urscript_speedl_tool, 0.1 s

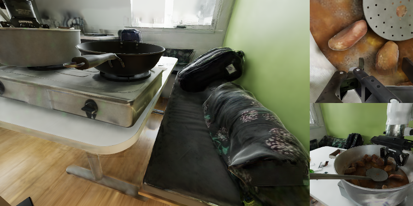R -505 93 578, -2 100 1, 61 1 79, 65. Camera 287, 2 50 87, 100 -5 0

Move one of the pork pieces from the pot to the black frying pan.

speedl(in_tool([-0.004, -0.001, 0.031, 0.00, 0.00, 0.00]), a=5)
rq_move(68)
